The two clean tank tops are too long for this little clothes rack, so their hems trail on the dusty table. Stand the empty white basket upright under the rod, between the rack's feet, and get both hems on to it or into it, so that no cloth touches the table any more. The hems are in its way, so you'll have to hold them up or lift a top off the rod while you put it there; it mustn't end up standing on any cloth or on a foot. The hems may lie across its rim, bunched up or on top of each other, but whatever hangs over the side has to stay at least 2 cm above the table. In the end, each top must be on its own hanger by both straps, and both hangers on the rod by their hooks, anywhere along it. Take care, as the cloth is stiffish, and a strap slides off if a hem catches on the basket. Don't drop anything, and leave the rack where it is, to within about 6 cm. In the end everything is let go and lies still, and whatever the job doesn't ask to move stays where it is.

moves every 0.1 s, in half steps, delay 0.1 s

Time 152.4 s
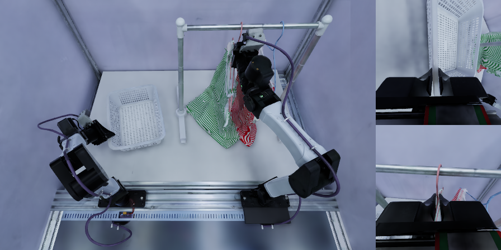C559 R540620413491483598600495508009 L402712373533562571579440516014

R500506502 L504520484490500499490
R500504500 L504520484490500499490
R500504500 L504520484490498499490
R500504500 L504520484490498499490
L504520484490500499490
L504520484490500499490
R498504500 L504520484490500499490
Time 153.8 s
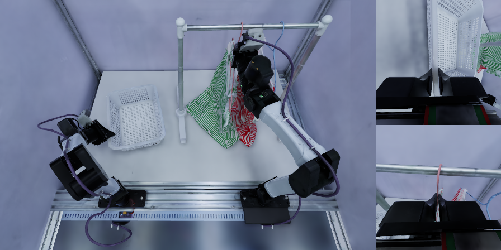C559 R540620413491483598600495508004 L402712373533562572578440516014

L504520484488500498490
L504520482488500498490
L504520482488498498490
L504520482488498498490
L504520482488498498490
L504520482488500498490
L504520482488500498490
L504520482488498498490
L504520482488498498490
L504520482488500498490
L504520482488498498490
L504520482488498498490
R500484498502500502497 L502506486490500497490
R501466496 L499492490493500495490
R500446488503500504497 L497480490493502495490
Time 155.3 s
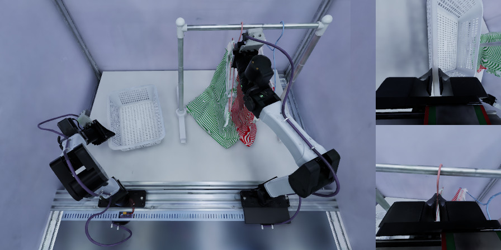C559 R540620413491485598599494508004 L402712373533562572578440516014

R498428482509500507497 L495468489495504493490
R496414469513500510497 L494458487495506493490
R493408459517500510497 L491448489499510496490
R495404445517496510497 L489444489502514496490
R495402433517492510497 L491444489504520497490
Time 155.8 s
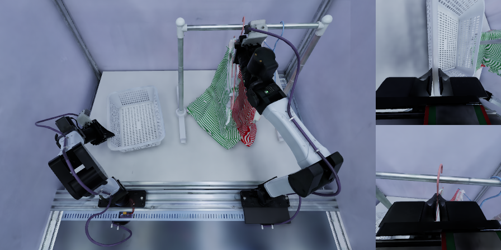C559 R540613411491487599599494508004 L402711372536565567578440517014

R499404415517488510497 L498448486507524495490
R499402401519484512497 L506450483509528493490
R495410386519478512497 L515452476509530491490
R493420384519472512497 L520454472509530491490
R489436410517476512497 L519454480511524489490
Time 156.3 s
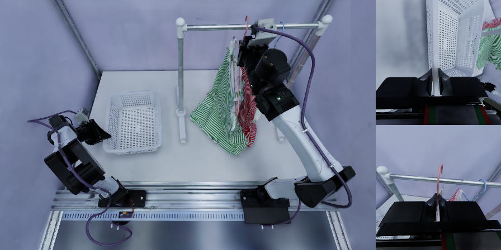C559 R540605398486486598599495514004 L400709368542568561581442509014

R485452413515474510497 L521454480511522489490
R477470416509472507497 L521454480512522487490
R474484434507474505497 L518454486512518487490
R475482424507472505497 L520454488512520487490
R479476417509468507497 L524454487512520487490
